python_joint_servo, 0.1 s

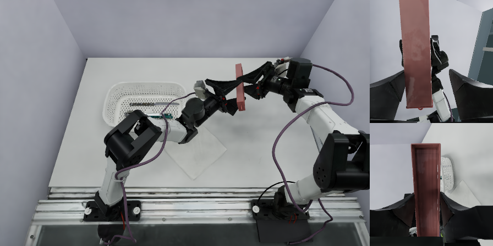R joints -2 89 64 -4 -44 61, 414 -177 234, 65 67 -36, -15 -35 -92, 46. L joints -48 120 66 65 2 -110, 362 -153 253, 63 -75 20, 14 36 92, 83. Camera -114 43 856, 50 -1 -87, -1 -100 0
right.servo_j([-0.037, 1.559, 1.110, -0.065, -0.765, 1.067])
right.gripper.move(0.046)
left.servo_j([-0.836, 2.097, 1.160, 1.137, 0.033, -1.919])
left.gripper.move(0.083)

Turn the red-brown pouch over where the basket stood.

right.servo_j([-0.039, 1.557, 1.112, -0.066, -0.762, 1.065])
right.gripper.move(0.001)
left.servo_j([-0.833, 2.119, 1.165, 1.125, 0.028, -1.901])
left.gripper.move(0.043)
